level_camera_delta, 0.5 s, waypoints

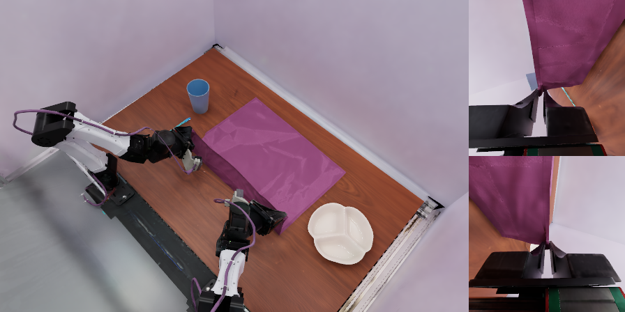R 148 1068 420, 66 41 63, 26 -91 31, 9. L -159 1077 743, 67 41 62, -32 91 -26, 8. Camera 1192, 0 86 51, 100 0 0

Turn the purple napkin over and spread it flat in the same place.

R451511450506504497491 L455501457504497493492
